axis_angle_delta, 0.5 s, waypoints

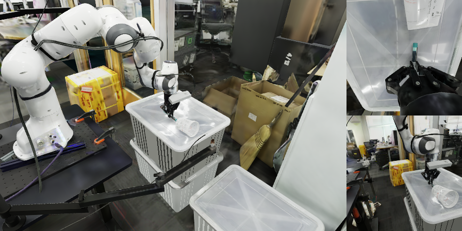R 629 -41 28, 1 0 -100, -99 12 -1, 15. Camera -122 -879 792, 56 61 -56, 74 -67 1

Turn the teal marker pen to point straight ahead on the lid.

position: 4.5 11.2 2.9; rotation: 0.01 0.02 -1.00 53.3; gripper: 0.0
